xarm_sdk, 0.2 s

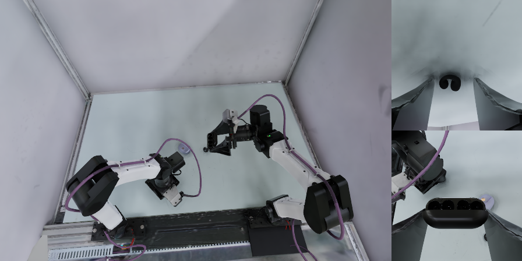R 247 -79 231, 9 98 -18, 100 -10 -1, 68. L 192 161 14, 8 11 -99, -67 74 3, 49. Camera -186 2 956, 56 -3 -83, -7 -100 -2
right.set_servo_cartesian([246.7, -78.6, 230.6, -177.1, -79.5, 81.7])
right.set_gripper_position(679)
left.set_servo_cartesian([191.8, 161.4, 13.8, 178.5, 8.0, -137.8])
left.set_gripper_position(491)

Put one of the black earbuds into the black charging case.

right.set_servo_cartesian([246.5, -78.6, 230.8, -176.6, -79.5, 81.1])
right.set_gripper_position(268)
left.set_servo_cartesian([193.5, 157.7, 11.7, 179.1, 8.0, -139.1])
left.set_gripper_position(480)
